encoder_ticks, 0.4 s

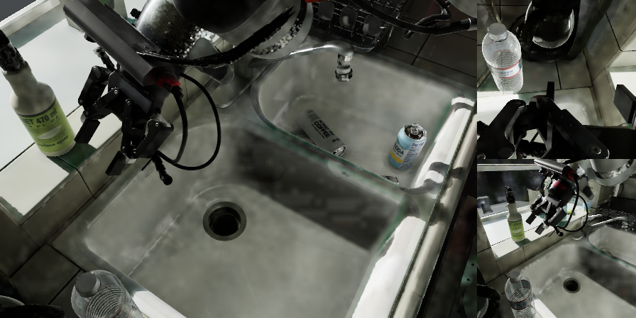R joints -3 7 21 -105 48 131 86, 638 308 247, 21 71 -68, 98 -19 11, 64. Camera 305 477 668, 33 -50 -80, -84 -55 0
2012,2127,2283,854,2599,3543,3029,64

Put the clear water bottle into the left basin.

2150,2191,2317,1056,2193,3320,3338,60
